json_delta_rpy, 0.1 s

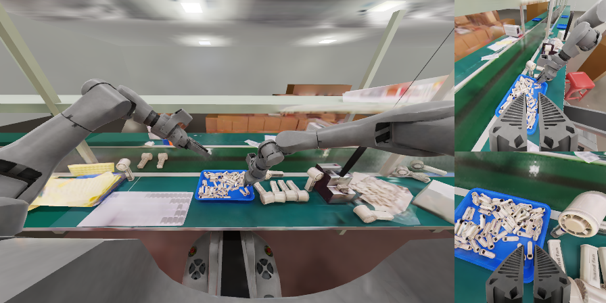R 309 -95 58, 40 12 -91, 28 -96 0, 25. L 275 124 299, 26 -66 -70, -93 -37 0, 30. Base. Camera -238 27 601, 87 0 -50, 0 -100 0

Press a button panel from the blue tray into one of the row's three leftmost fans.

{"right": {"position": {"x": 0.8, "y": -0.1, "z": -1.5}, "grip": 0.22}}
